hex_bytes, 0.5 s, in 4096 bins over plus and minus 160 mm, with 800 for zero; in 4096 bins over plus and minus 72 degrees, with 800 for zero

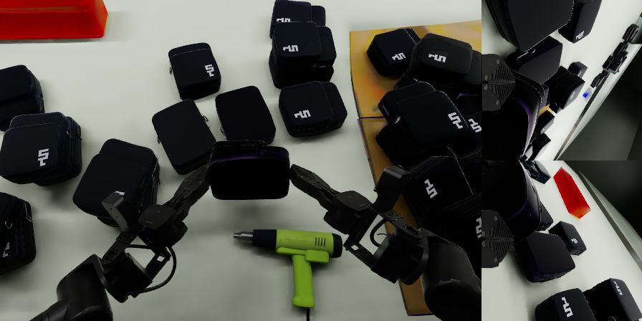R 122 622 235, -59 40 70, 76 57 31, 0. L -82 627 230, 50 29 82, 78 -55 -28, 0. Camera 779, 0 92 39, 100 0 0

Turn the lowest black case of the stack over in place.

A759E2700817690B81FFF861A329DF880710480FFF
